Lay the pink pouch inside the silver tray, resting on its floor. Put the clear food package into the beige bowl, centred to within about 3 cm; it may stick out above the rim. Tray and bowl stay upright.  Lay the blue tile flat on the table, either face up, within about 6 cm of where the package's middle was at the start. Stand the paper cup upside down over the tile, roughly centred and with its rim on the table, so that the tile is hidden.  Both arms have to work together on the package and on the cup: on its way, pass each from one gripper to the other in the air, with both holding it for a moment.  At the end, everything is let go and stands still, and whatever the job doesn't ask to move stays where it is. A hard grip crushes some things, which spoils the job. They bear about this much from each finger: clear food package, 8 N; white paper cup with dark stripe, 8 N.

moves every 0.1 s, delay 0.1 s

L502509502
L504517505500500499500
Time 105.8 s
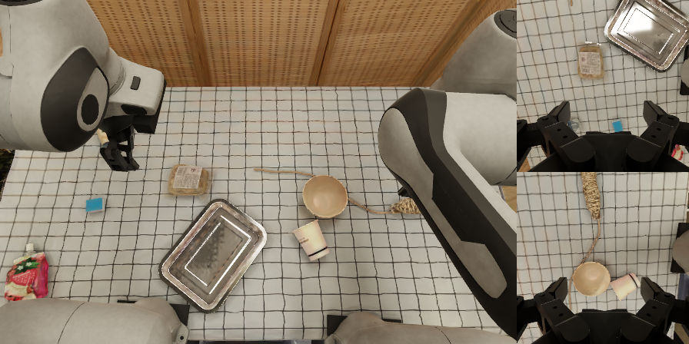C568 R565647308500600494497494400085e560558194 L443643318500600499492499400085e434558201

L507531508500500497500
L510544511499500496500
L511549511498500495500
L513553512498501495500
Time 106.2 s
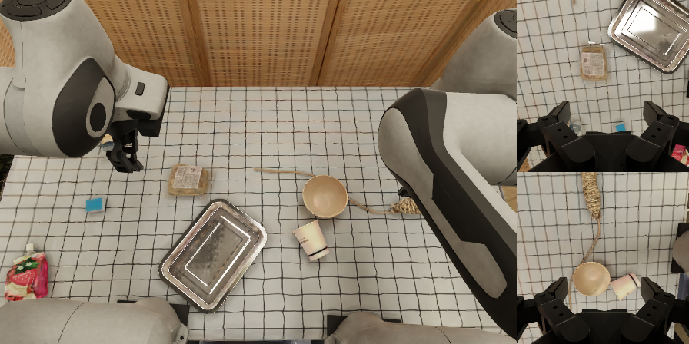C568 R565647308500600494497494400085e560558194 L443649320501600501492501400085e434557203

L514553513498501494500
L515554513498502494500
L514555512498502494500
L513556511498501494500
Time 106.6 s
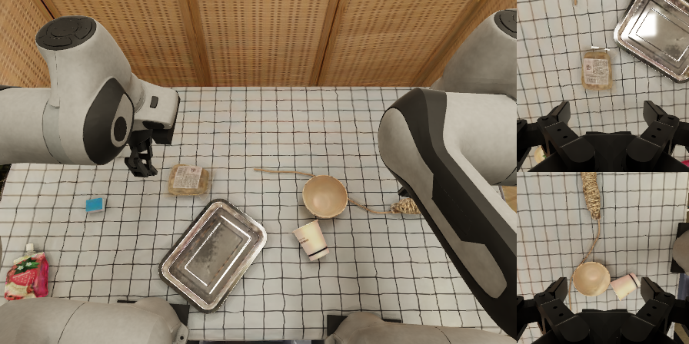C568 R565647308500600494497494400085e560558194 L446663323505600500492501400085e434553213

L512556511498501494500
L511557510499501494500
L510557509499501494500
L509556508499501494500
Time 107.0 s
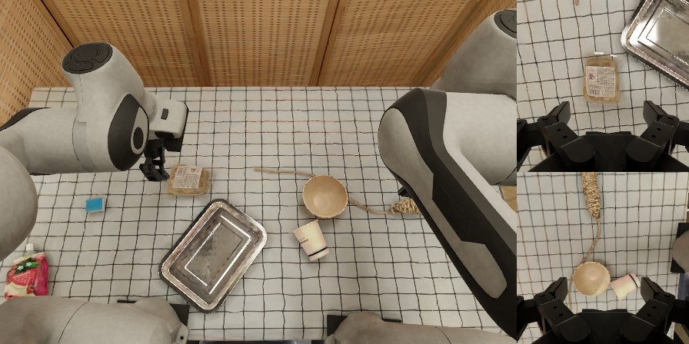C568 R565647308500600494497494400085e560558194 L448677326510599500492501400085e434551227

L507543505498501496500
L505539504499501497500
L505534504499501497500
L505530505500501497500
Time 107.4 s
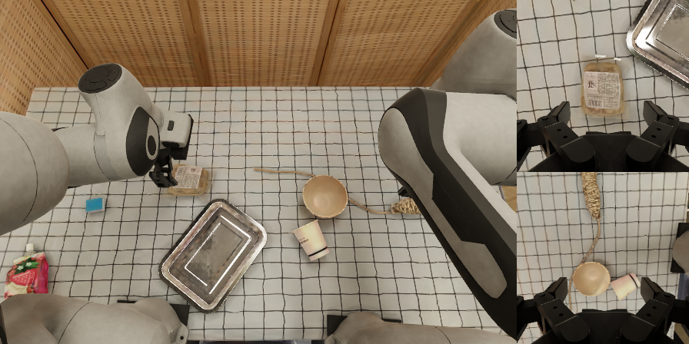C568 R565647308500600494497494400085e560558194 L450689327514599499492500400085e435550240

L504528505
L503526505
L503521505
L502518505
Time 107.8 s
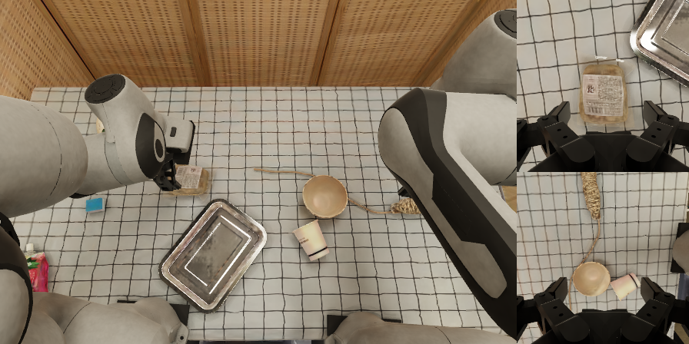C568 R565647308500600494497494400085e560558194 L450695328516599499492500400085e437551247

L502516505
L502516504500501499500
L502517504
L501517504
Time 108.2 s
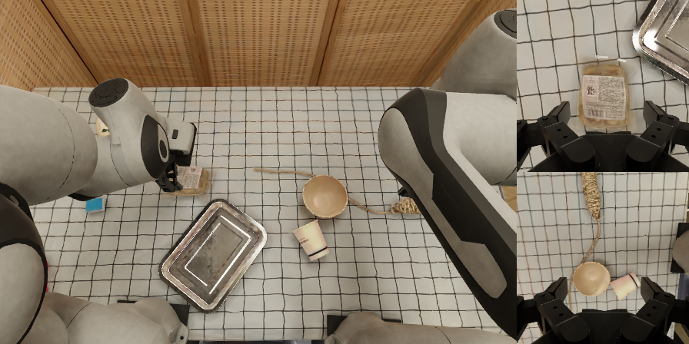C568 R565647308500600494497494400085e560558194 L451698328517599498492500400085e438552251

L501515504
L501513504
L502510504
L502508503
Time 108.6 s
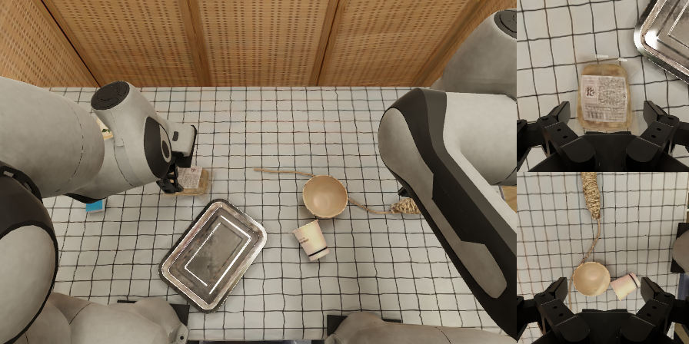C568 R565647308500600494497494400085e560558194 L451701328517599498492500400085e438552254

L502507503
L501507503
L501506502
L500505502
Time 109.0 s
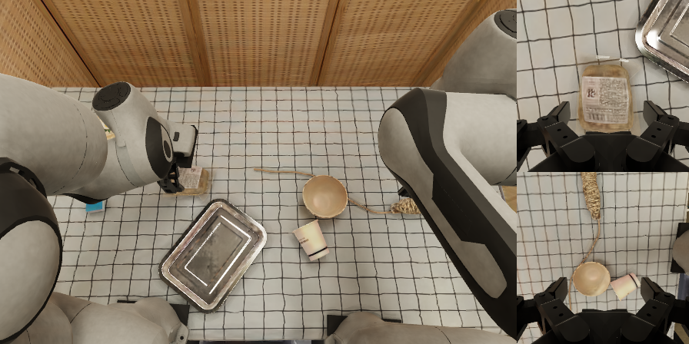C568 R565647308500600494497494400085e560558194 L451702329517599499491500400085e439553255

L500503501
hold
hold
hold
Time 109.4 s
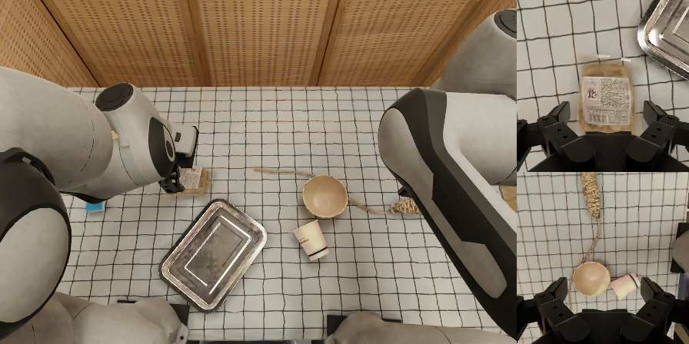C568 R565647308500600494497494400085e560558194 L451703329517599498491500400085e439553257

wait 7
L501506500
L502513501
L502522501
L501531500
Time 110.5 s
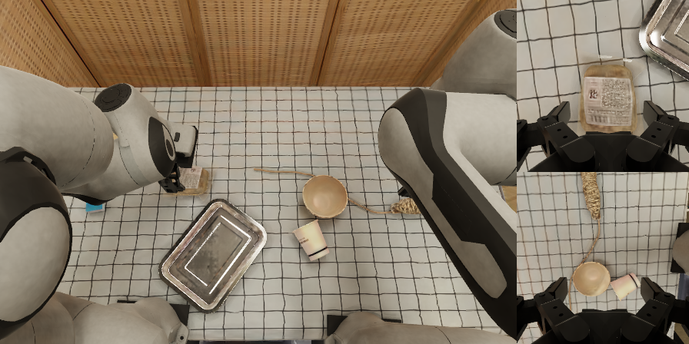C568 R565647308500600494497494400085e560558194 L451703329518598499492501400085e440553258

L501535500
L501535501
L502530503
L502524504
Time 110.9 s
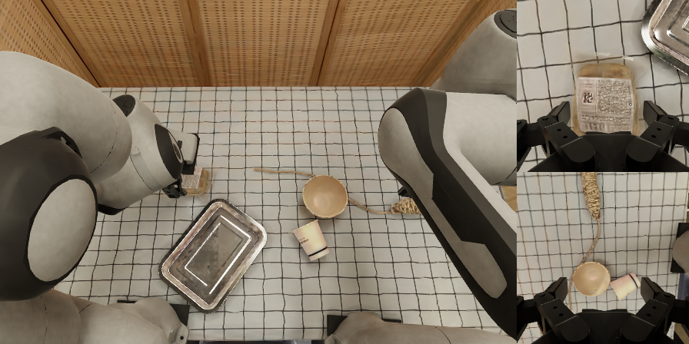C568 R565647308500600494497494400085e560558194 L451711328518598499491501400085e442556265

L501517505
L500511504
L500507504
L500505504
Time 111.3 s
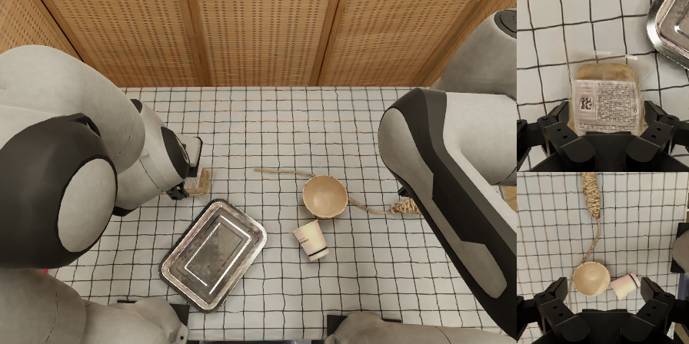C568 R565647308500600494497494400085e560558194 L452714329517599499491500400085e444558270

L500505503
L500505503
L499505502499500499491
L499505502499500499491
L499504502500500500492
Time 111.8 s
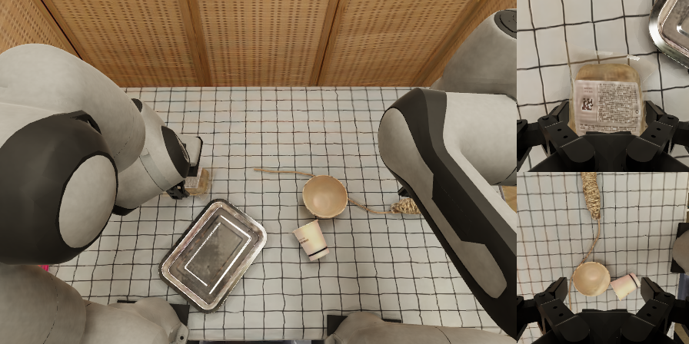C568 R565647308500600494497494400085e560558194 L452715329517599499491500400084e444558270

L500503500
L500503499
L500502499
L500502499
L500502499
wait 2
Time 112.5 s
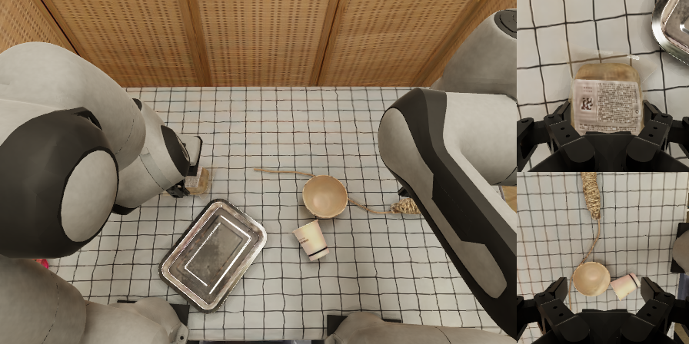C568 R565647308500600494497494400085e560558194 L452715330517598499491500400076e444559271

L500491499
L500481499
R491502504500500502500 L504466500499500496500
R483503508501501505500 L508452500499500492500
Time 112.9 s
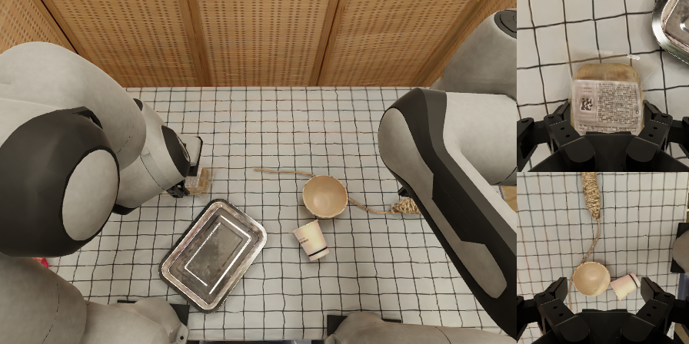C568 R565647308500600494497494400085e560558194 L451716330517599498490500400076e443558271

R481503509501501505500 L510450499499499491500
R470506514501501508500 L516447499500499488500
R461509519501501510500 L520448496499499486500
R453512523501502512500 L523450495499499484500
